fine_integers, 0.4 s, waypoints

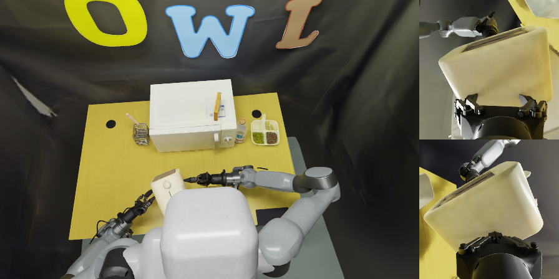R 331 63 211, 2 100 5, 8 -6 100, 0. L 285 201 212, 57 -78 26, 61 19 -77, 89. Camera 1 -41 1356, 42 -2 -91, -7 -100 -1
33104,6270,21111,-1115,-21292,-22496,0,28480,20126,21163,162,14892,-15513,8940

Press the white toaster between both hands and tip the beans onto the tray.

30104,6588,22035,807,-21011,-23703,0,26346,18871,22006,1849,14147,-14963,8818
